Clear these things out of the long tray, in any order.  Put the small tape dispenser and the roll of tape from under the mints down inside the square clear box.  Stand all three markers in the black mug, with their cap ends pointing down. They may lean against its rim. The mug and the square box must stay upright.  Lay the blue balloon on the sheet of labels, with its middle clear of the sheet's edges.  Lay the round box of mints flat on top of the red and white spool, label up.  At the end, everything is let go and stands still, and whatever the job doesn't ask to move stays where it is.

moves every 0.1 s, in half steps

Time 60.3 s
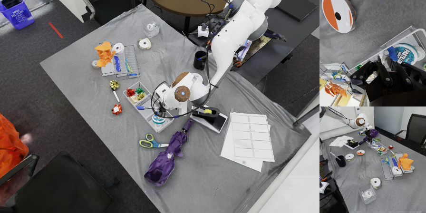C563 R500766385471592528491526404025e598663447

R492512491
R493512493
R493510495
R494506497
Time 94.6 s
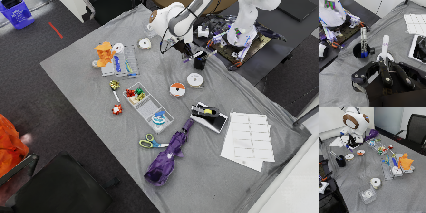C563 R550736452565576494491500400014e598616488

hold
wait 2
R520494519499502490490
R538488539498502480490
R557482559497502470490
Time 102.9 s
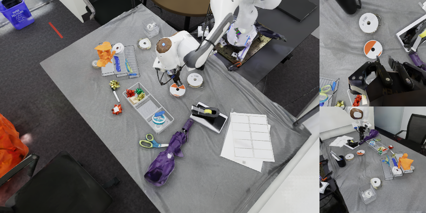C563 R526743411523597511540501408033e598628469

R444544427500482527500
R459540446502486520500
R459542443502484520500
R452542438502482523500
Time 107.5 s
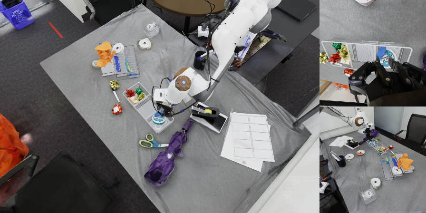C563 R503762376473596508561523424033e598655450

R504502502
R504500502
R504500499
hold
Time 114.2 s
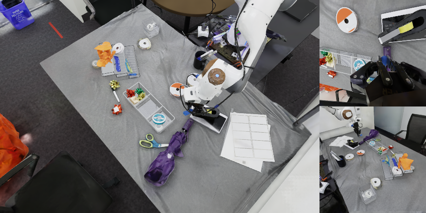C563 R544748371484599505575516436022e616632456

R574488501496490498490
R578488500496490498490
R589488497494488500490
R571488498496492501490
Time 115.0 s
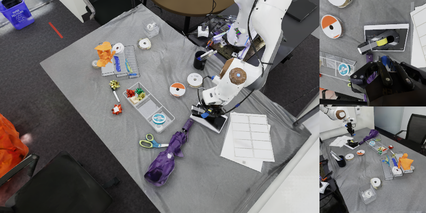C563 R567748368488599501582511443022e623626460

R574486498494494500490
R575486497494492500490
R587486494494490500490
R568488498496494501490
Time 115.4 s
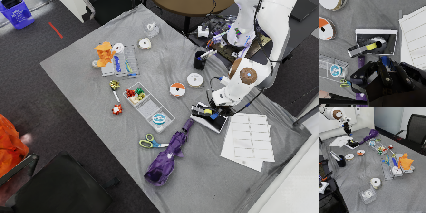C563 R577748367489599500584509447022e626624461

R572488496496494501490
R574488495494492500490
R585488493494490500490
R565488495494494500490
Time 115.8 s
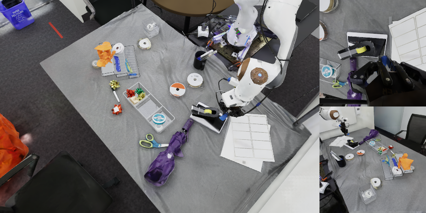C563 R591748365491600498587507451022e629622463

R571488495494494500490
R574488495494492500490
R585488493494492500490
R567488493494494500490
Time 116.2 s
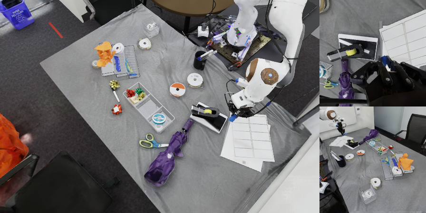C563 R602748364493600497589505455022e632621464

R567500493494494500490
R570512493493494501490
R578522491493492498490
R561516493494494500490
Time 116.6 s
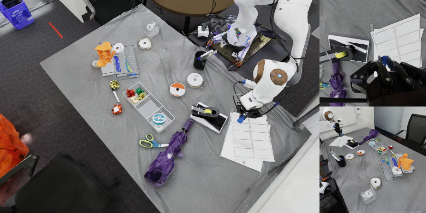C563 R612749363494600495591503458022e634621464

R557532491494496500490
R552548488494496500490
R557564486494496500490
R545554487
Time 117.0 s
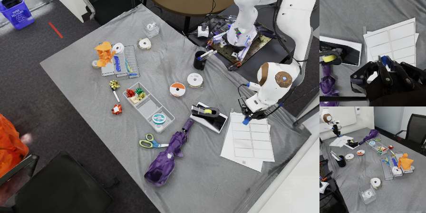C563 R620755363495600494592502462021e636623462

R545560487494498500490
R540562485
R538560485494500497490
R532558487
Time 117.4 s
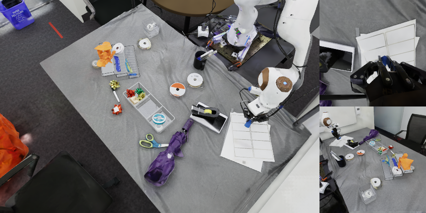C563 R627765363496600494593502464021e638627458

R525552488
R518544487
R516536485
R512528484
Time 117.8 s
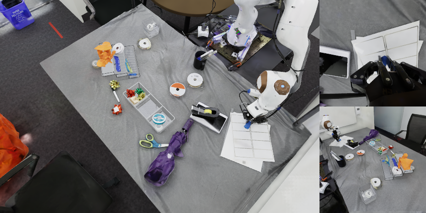C563 R629772364496600494593501464021e639631455

R512524484
R511520482
R511520482
R511520482
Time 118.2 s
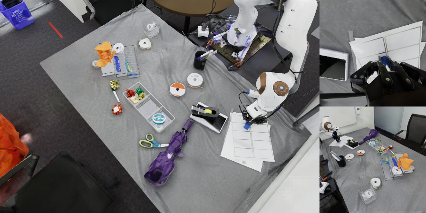C563 R629775364496600493593502464021e639632453

R511518482
R511512482
R508508482
R508502482
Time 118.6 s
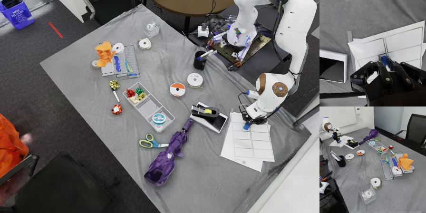C563 R629777364496600494593502464021e639633452

R508500482
R508500482
R508500482
R506502486
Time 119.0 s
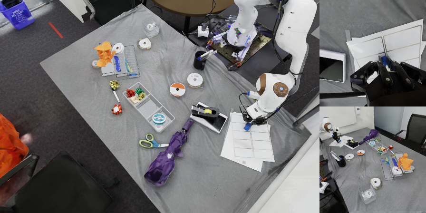C563 R630777363496600492593501464021e639634452

R503502492
R499502496
hold
hold
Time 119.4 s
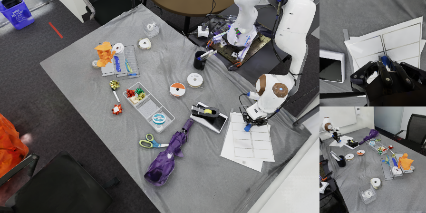C563 R630777362497600492593500463021e639634452

hold
hold
hold
R501500501500498500521
R499500501500498500521
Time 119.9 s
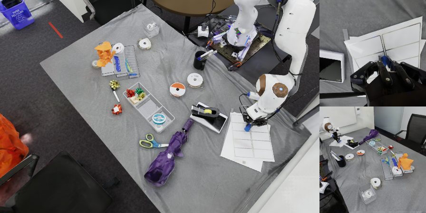C563 R631777362497600491593500463021e638634452

R499500501500498500521
R499500501501498501512
hold
hold
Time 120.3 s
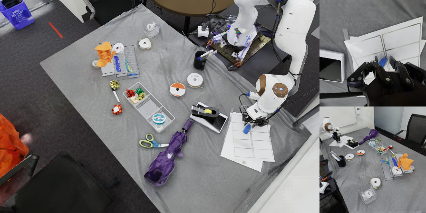C563 R630777362497600492593500463042e638634452

hold
hold
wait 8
R499468501
R497436500
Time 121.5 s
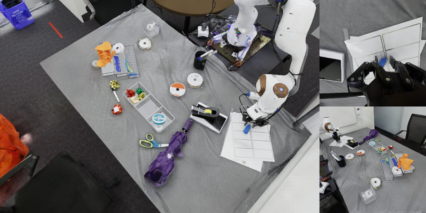C563 R630776362497600492593500464042e638633452

R472400501499498501540
R447372507499496501540
R414368516500492500540
R393378525501488499533
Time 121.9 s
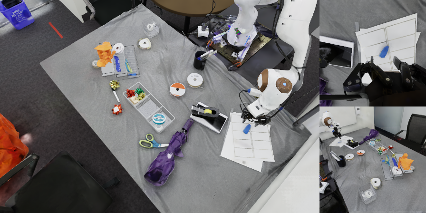C563 R623761359495600491594501465069e636627458

R387414530501486499524
R391446532503486500515
R404470531501486501505
R438484524500488500500
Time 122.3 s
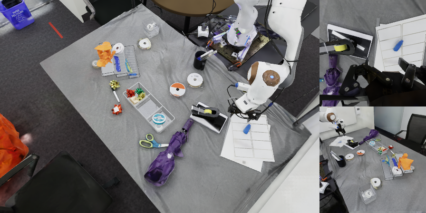C563 R607752361495600492595502469088e630623462

R440490520500488500500
R434492517500486500500
R420492516501486499500
R433492512501488499500
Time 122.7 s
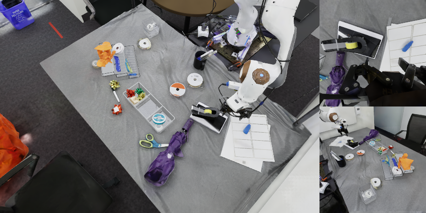C563 R595752364495600493596503474088e626623462

R429492508499488499500
R426496502499488499500
R418500502499488499500
R435502500500490497500
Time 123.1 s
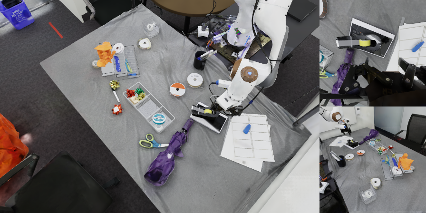C563 R583751365494600493597504478088e621623463

R431504498500488497500
R428504495500488497500
R420504495499488499500
R437504493497490497500
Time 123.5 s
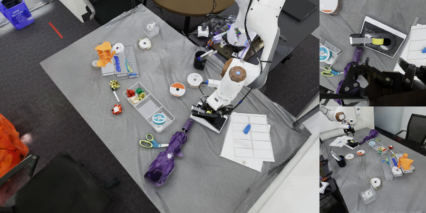C563 R571751366493600493598505482088e617625462

R432504494497490497500
R430504494499488496500
R418504493499486496500
R437504493499490496500
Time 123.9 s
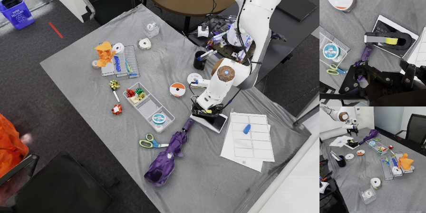C563 R559751367493600494599507486088e612628461

R434504490497490497500
R433504488496488496500
R421504488496486496500
R438504489496490496500
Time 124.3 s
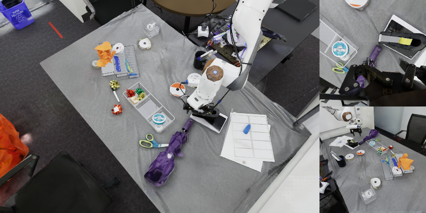C563 R547751368492600494599508490088e608631460

R433506488496490496500
R430506488496490496500
R420504486496488496500
R437504487496490496500
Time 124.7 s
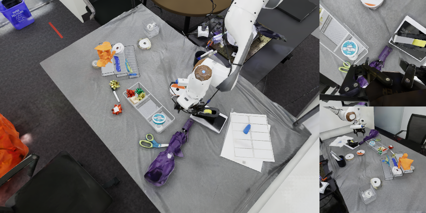C563 R536751369491599495599508494088e603635459

R433506485495488494500
R429506484495488494500
R419506485496488496500
R434506484496490496500
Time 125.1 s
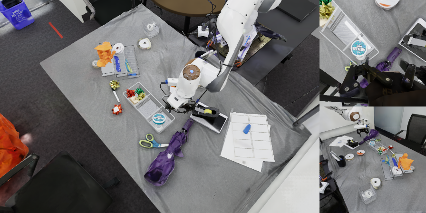C563 R524751370491600495600509498088e597640459

R430508482495490494500
R426510481495488494500
R416510482493486495500
R432510481493488495500
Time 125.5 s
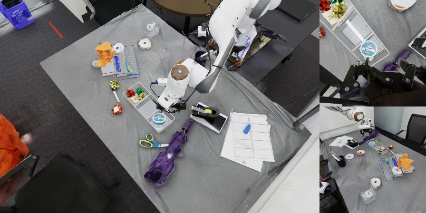C563 R513751371492600496600508502088e592647458

R434518481493490495500
R443522479493490495500
R444524477493490495500
R450524478493490495500
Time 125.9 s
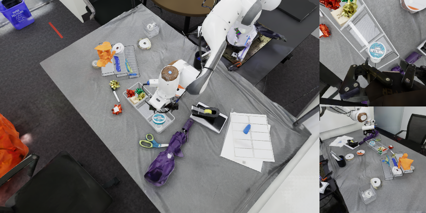C563 R504754371492600496600508505088e587654457

R464518478492492497500
R480522478492494497500
R491522478492496497500
R498524480493496495500
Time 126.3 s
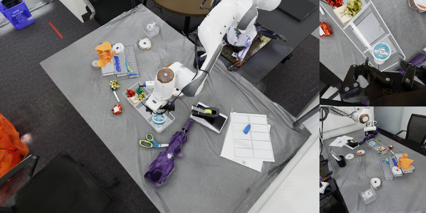C563 R501757371491600496599509507088e585660457

R499522482493496495500
R498522483493496495500
R497520484493496495500
R498520486492496497500
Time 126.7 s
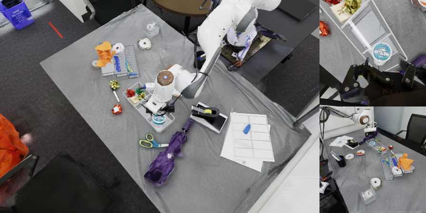C563 R501760370492600497599509507088e584663456

R498516486492496497500
R498510486492496497500
R497504484490496495500
R495500483490496495500
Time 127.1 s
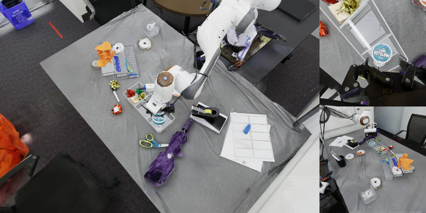C563 R501762370492600497599508507088e584664456

R497500484490496495500
R498502486492496497500
R498502489493498498500
R499502490
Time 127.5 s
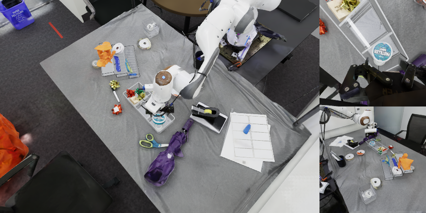C563 R500762369493600495599507508088e583664457

R499502493
R500500494
hold
hold
